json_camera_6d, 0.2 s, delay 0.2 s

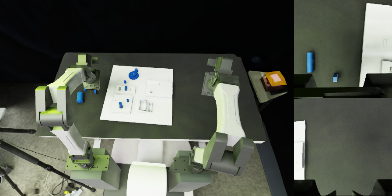R 285 -17 840, 12 -4 99, 98 17 -11, 29. L -284 -49 989, -1 6 100, 100 -3 1, 26. Camera 878, -1 -52 -85
{"right": {"position": [0.285, -0.017, 0.840], "rotation": [0.166, -0.984, -0.060, 0.978, 0.172, -0.115], "gripper": 0.029}, "left": {"position": [-0.284, -0.049, 0.989], "rotation": [-0.035, -0.997, 0.063, 0.999, -0.035, 0.011], "gripper": 0.026}}

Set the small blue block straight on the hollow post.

{"right": {"position": [0.285, -0.017, 0.840], "rotation": [0.166, -0.984, -0.060, 0.978, 0.172, -0.115], "gripper": 0.029}, "left": {"position": [-0.294, -0.038, 0.992], "rotation": [-0.019, -0.997, 0.073, 1.000, -0.019, 0.001], "gripper": 0.026}}
